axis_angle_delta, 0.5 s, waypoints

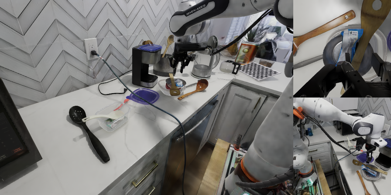R 477 -284 161, -2 -5 -100, 66 75 -5, 40. Camera 157 495 478, 48 -70 -53, -80 -59 5

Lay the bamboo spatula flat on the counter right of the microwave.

position: 3.2 -2.8 -0.9; rotation: 0.16 -0.08 -0.98 15.7; gripper: 4.0
